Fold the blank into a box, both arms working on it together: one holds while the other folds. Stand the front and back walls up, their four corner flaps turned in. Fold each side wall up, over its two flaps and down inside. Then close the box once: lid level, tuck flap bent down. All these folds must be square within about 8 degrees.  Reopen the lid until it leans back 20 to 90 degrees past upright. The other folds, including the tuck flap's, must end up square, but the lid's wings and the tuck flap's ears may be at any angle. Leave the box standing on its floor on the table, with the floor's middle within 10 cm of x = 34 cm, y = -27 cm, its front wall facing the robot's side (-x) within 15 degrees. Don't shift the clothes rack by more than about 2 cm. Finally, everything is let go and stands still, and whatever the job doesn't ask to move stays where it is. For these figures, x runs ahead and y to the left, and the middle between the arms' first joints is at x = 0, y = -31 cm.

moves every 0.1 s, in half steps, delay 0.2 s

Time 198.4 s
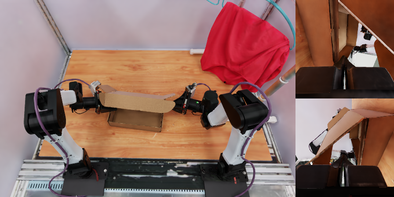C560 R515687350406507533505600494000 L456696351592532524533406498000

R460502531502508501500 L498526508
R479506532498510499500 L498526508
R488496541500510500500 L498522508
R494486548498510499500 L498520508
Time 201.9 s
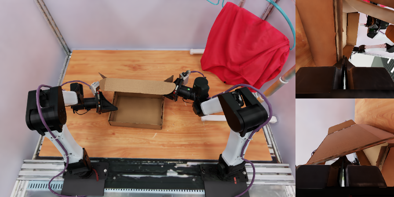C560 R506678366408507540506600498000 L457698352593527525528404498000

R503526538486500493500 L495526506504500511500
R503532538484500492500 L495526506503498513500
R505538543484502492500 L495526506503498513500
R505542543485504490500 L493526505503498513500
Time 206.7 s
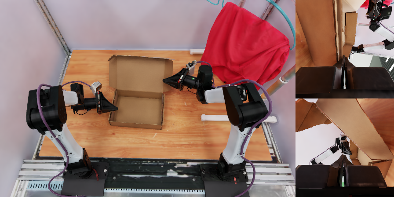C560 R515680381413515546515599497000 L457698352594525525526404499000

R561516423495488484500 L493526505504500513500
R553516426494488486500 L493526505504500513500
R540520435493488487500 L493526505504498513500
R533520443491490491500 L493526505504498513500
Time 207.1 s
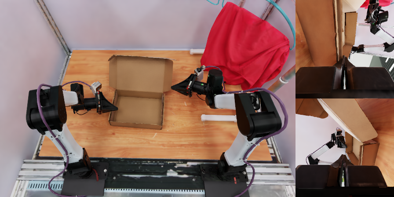C560 R525682372414522545522597496000 L457698352594525525526404499000

R528516449492490494500 L493526505504500513500
R525510454494492495500 L493526505504500513500
R522504460493492496500 L493526505504498513500
R515502465495492497500 L493526505504498513500
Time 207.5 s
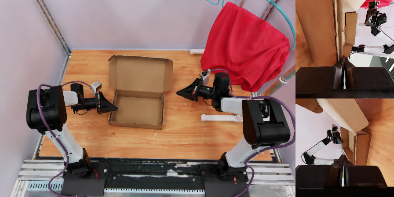C560 R531684365415527544528596495000 L457698352594525525526404499000

R514502469494494499500 L493526505504500513500
R512504468494494499500 L493526505504500513500
R514504469493494501500 L493526505504500513500
R513502471493494501500 L493526505504500513500
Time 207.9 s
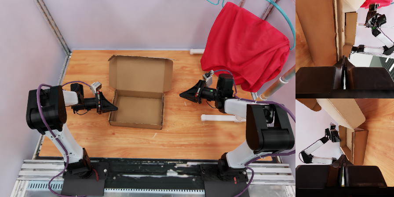C560 R534683362415529544531595496000 L457698352594525525526404499000

R508500475493494501500 L493526505504498513500
R503502477492494503500 L493526505504498513500
R498500481494492504500 L493526505504498513500
R497502483494494504500 L493526505504500513500
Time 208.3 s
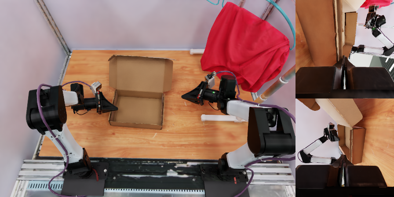C560 R537684361416531545533594496000 L457698352594525525526404499000

R497502483494494504500 L493526505504500513500
R498500486493494505500 L493526505504500513500
R498500486494494504500 L493526505504500513500
R498498490496496503500 L493526505504498513500
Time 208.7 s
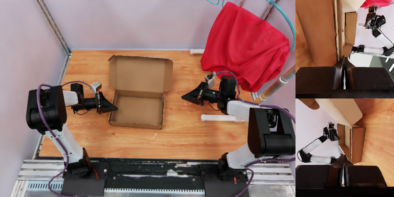C560 R537684360416531544533594496000 L457698352594525525526404499000

R498498495 L493526505504500513500
L493526505504500513500
L493526505504500513500
L493526505504498513500
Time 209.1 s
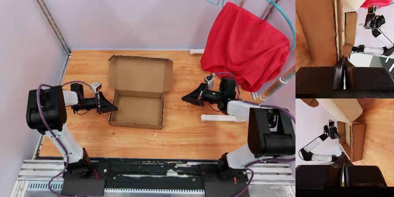C560 R536684358414531541531595494000 L457698352594525525526404499000

L493526505504498513500
L493526505504500513500
L494496499500500513500
L496468494497500514500
L496466494497500514500
L483444489499498515500
L475420483500498509500
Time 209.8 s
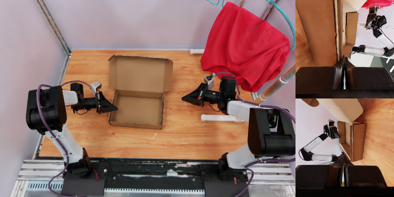C560 R536684358414531541531595494000 L456698352592529525530405499000

L454404479501494507500
L437392477504490504500
L454408477501490498500
R501500503500500500540 L456420471499492497540
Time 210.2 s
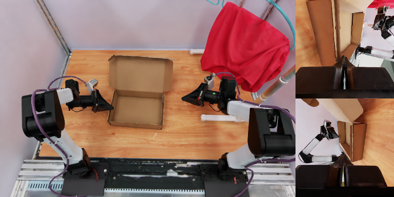C560 R536684358414531541531595494000 L450695352587541528543410497000

R501500503500500500540 L466430469498494495540
R501500503500500500540 L462428474500494496540
R501500503500500500540 L473430482502494492540
R501500503500500500540 L483430485504496491540
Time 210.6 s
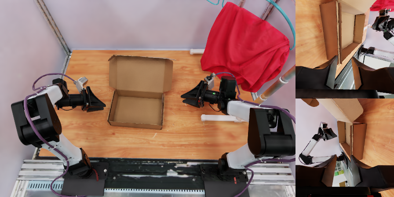C560 R536684358414531541531595494037 L442691351583546531550413497038

R501500503500500500532 L491434487503496490532
R501500503500500500510 L489434490503494490509
L489434495505492489500
L494434495504492488500
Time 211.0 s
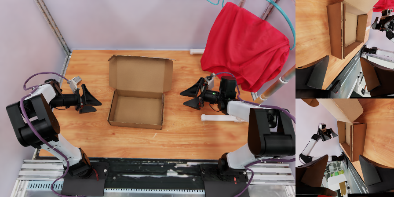C560 R536684358414531541531595494083 L435689350580550533554416496084

L496436494505492487500
L497434496504492488500
L496434498506492487500
L501436498505492487500
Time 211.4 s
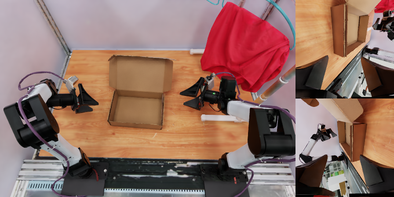C560 R536684358414531541531595494085 L431688350578552535556418496085

L508436497505492487500
L513440496504494484500
L515440496504494484500
L515440496502494483500
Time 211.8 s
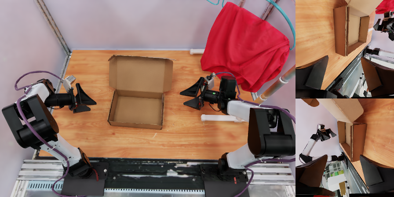C560 R536684358414531541531595495085 L429687350577553536558419496085

L515440496502494483500
L514444498502494483500
L516454499502494483500
L516470499500496482500
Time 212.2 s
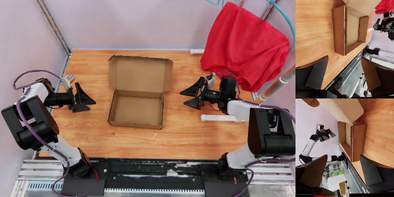C560 R536683358414531542531595495085 L429685349577553537558419495085

L513482500498496486500
L508492502498498490500
L504498502
hold
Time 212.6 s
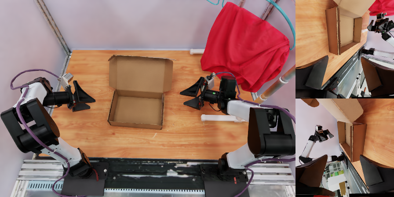C560 R536684358414531541531595495085 L431680349579548539554416496085

L499504502
L499506502
L497506501
L497506501
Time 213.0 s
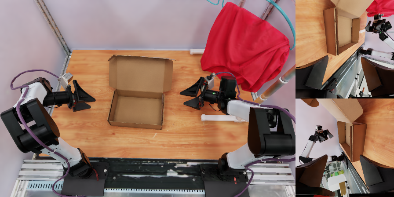C560 R536684358414531541531595494085 L431679349579547539552415496085

L497506501
L497506501
L497506501
L497506501
L497504501
L499504502
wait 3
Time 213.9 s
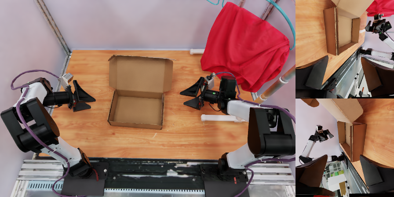C560 R536684358414531541531595494085 L431679349580546539552414497085

hold
hold
hold
hold
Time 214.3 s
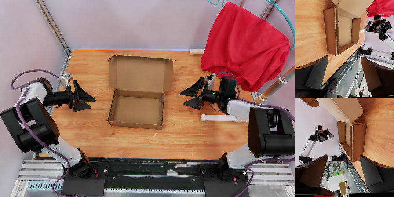C560 R536684358414531541531595494085 L431679349580546539552414497085

hold
hold
hold
hold
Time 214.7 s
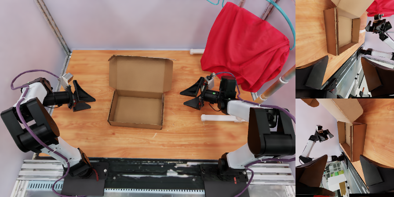C560 R536684358414531541531595494085 L431679349579547539552414497085

hold
hold
hold
hold
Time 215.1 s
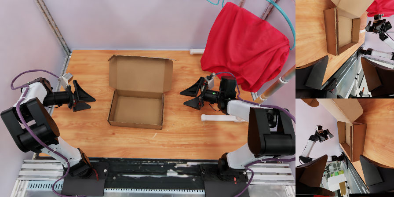C560 R536684358414531541531595494085 L431679349579547539552414497085

done
